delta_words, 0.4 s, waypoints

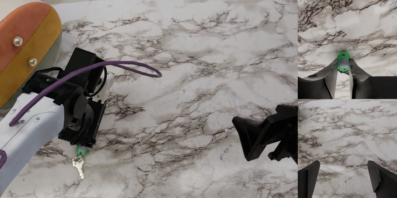R 186 562 205, -38 27 88, 92 23 32, 89. L -153 730 209, 2 99 15, 96 2 -27, 20. Camera 754, -2 92 38, 100 2 0

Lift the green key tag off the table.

R right 0 L right 13 up 68 away 1 tipaway 14 cw 9 tipright 1 close 20
